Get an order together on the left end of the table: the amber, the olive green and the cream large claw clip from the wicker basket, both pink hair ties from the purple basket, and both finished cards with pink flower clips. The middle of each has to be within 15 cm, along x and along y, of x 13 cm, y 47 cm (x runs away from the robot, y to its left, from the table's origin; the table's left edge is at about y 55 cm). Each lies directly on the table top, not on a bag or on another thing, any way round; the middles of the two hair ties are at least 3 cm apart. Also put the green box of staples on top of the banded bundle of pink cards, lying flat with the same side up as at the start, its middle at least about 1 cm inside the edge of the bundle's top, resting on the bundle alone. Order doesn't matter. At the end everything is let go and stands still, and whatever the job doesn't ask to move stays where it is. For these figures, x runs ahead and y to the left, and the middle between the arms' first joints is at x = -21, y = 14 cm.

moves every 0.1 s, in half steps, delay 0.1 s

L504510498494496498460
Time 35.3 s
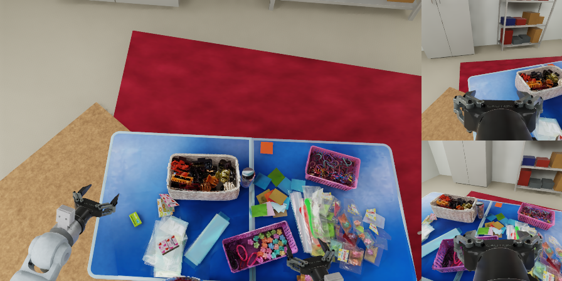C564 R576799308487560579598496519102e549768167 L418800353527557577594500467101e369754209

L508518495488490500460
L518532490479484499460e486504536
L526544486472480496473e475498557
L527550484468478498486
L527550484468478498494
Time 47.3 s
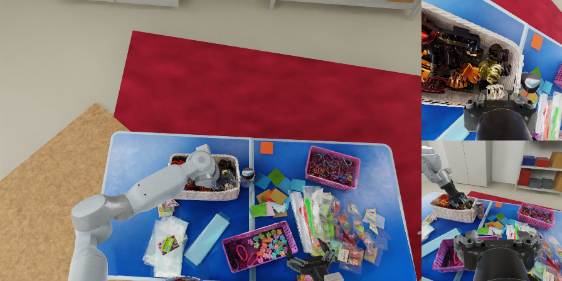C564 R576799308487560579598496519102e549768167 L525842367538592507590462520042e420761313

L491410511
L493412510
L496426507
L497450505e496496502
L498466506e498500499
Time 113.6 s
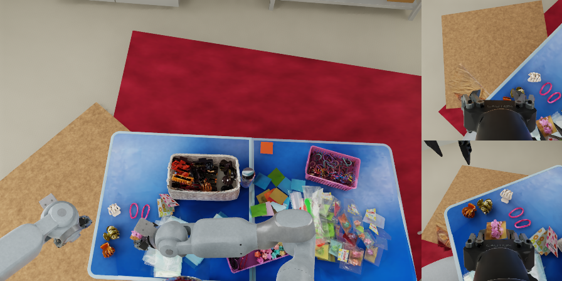C564 R437840322456587522543500590050e562758304 L392820318485599506575507566080e351709248

R479576522506482499500
R503572509502488497500
R504552505501492498500e478486512
R503536502e483486511
R506528506
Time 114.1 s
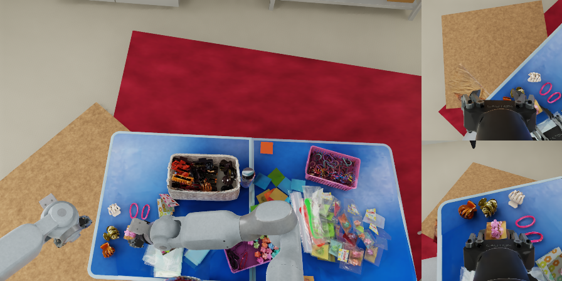C564 R431854325453586518531497595050e552754309 L392820318485599506575507566080e351709248

R502514501500500500517
R501508498500500500517
R502506497500500500513
R503504499
hold
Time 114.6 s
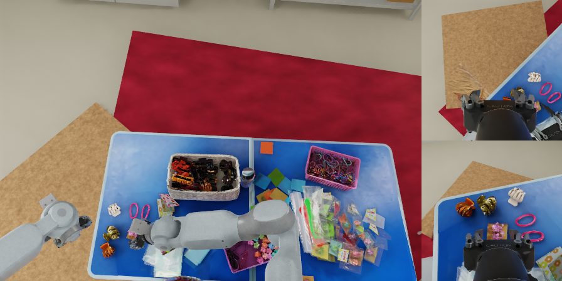C564 R432856325453586518530497595066e551753309 L392820318485599506575507566080e351709248

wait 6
R507488497
R513474494
R519434493498510499514
R519402493497522498514
R551412476497524501510e562478497
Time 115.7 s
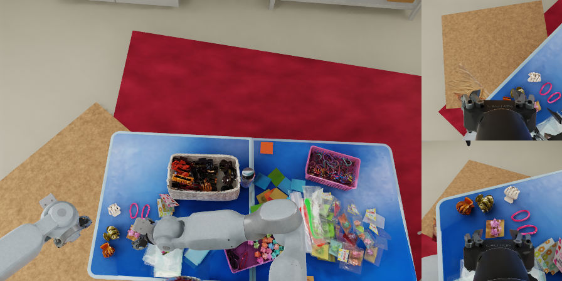C564 R437849325456588520537497593074e557752309 L392820318485599506575507566080e351709248

R588440460496524502500e588476486
R619470453497524498500
R616478449496522499500
R617486445493522500500
R619486449494524498500e594472454
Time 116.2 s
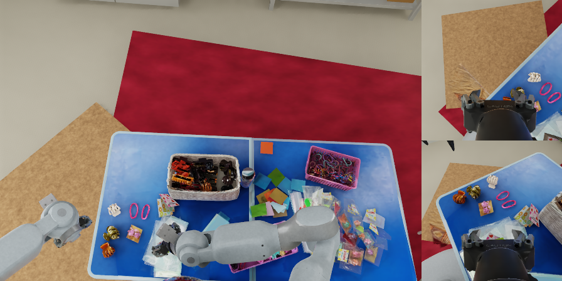C564 R463838317463589528558499582080e579748302 L392820318485599506575507566080e351709248

R619486449494524498500e592468447
R620484452496524499500
R620486452496526499500
R619488449494524498500
R620490452494524498500
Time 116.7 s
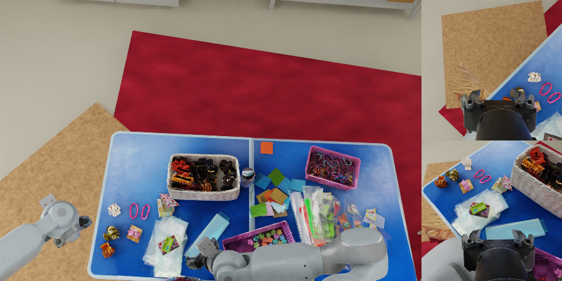C564 R495835306471590532576501565080e604741284 L392820318485599506575507566080e351709248

R622492453497526498500
R620494452497526498500e573456369
R618496450494526498500e564448358
R622498453494526498500
R623498458496528499500
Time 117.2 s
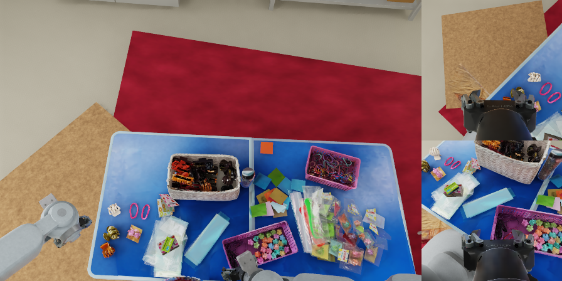C564 R527834295481592535589501546080e623728253 L392820318485599506575507566080e351709248

R624502456494528498500
R624504456495526497500
R625508458495528497500
R628514457495528497500
R629520460495526497500
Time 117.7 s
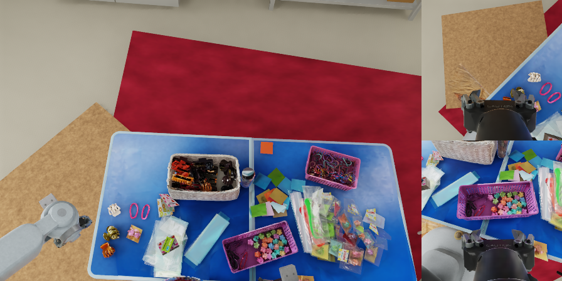C564 R558835284490593534597502523080e627708223 L392820318485599506575507566080e351709248

R629524460495524497500
R618528465498522496500e490454479
R609530468498520496500e496464499
R571538482495518497500
R545542501496520495500
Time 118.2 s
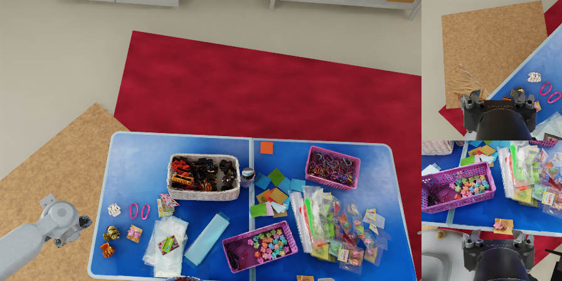C564 R586842276499595533600500502080e624697212 L392820318485599506575507566080e351709248

R511534509498510499500
R505524508
R503510507
R501502503
hold
